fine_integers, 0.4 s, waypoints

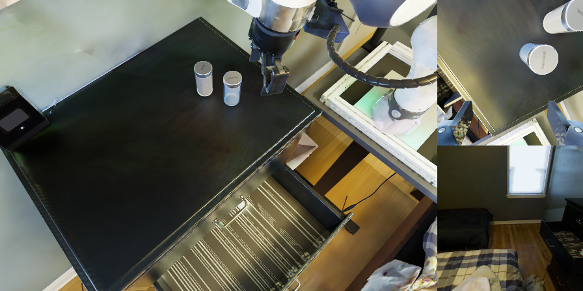R 504 -247 144, 0 -10 -99, -47 -88 9, 84. Camera 831 -2 616, -29 -34 -89, -75 66 -1
50363,-24667,14432,29519,-7330,380,8441

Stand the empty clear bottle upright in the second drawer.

51479,-31223,12740,30334,-8104,27,8395
